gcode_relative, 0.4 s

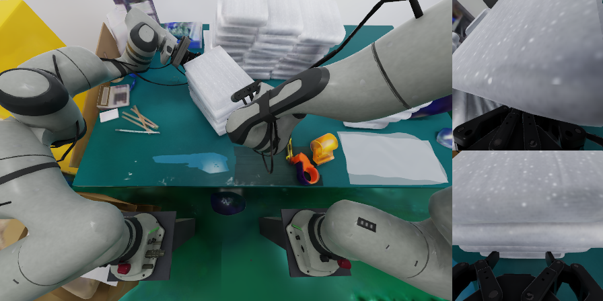R 480 -63 131, 51 34 -79, 55 -83 -1, 88. L 725 92 135, -15 -74 -65, -66 57 -49, 0. Camera 70 -1 706, 38 -1 -93, -2 -100 0

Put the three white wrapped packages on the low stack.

T1 G91 G1 X-16.2 Y-23.2 Z7.4
T2 G91 G1 X14.2 Y26.9 Z7.2 A-0.1 B0.0 C0.0 S0.0
